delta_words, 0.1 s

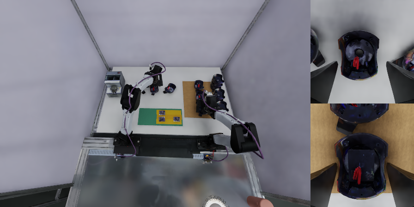R 354 930 440, 4 78 62, 100 -1 -5, 87. L -37 893 657, -3 84 54, 99 -3 10, 86. Camera 966, -3 88 47, 100 3 0

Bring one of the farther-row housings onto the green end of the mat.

R right 0 tipaway 0 open 1 L left 3 down 25 away 1 tipnear 3 tipleft 1 open 1
